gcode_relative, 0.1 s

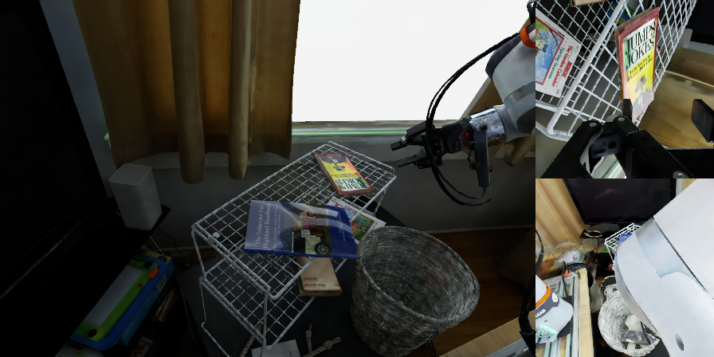R 496 -103 477, 45 72 -54, 13 54 83, 60. Camera 26 450 871, 73 -30 -61, -34 -94 5

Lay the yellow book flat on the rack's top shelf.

G91 G1 X0.0 Y0.0 Z0.0 A0.0 B0.0 C0.0 S60.2
